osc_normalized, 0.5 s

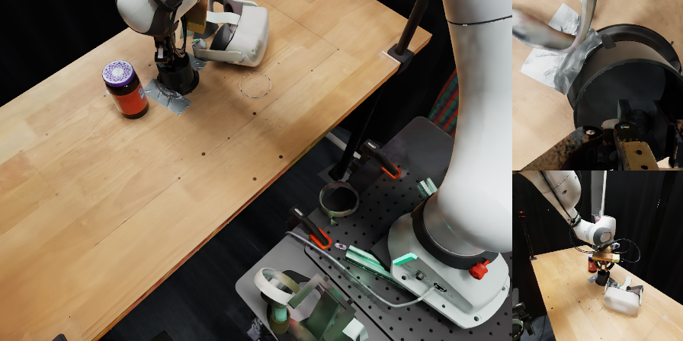R 665 118 63, 0 0 -100, -75 66 0, 19. Camera 44 380 770, 35 -29 -89, -65 -76 0

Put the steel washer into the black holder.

[0.001, 0.003, -0.036, -0.002, -0.003, 0.002, 1.00]
